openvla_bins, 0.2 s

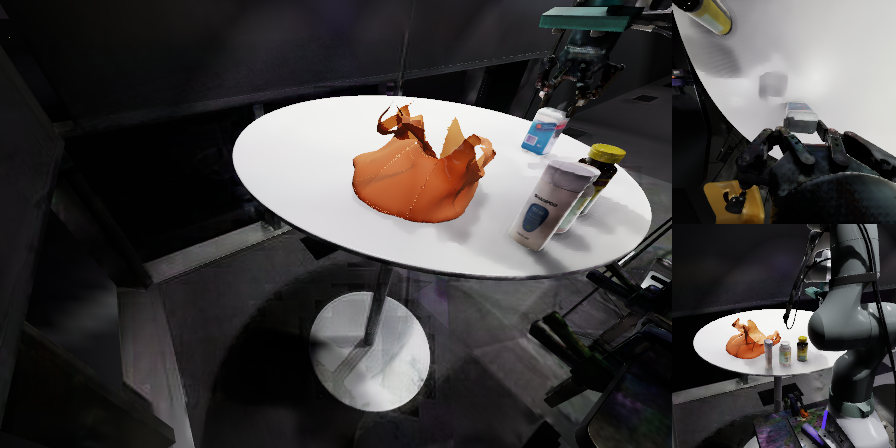R 486 -252 592, -3 78 62, -48 -56 68, 54. Camera 253, 4 -78 -62

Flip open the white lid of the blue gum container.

126 126 124 135 140 118 42
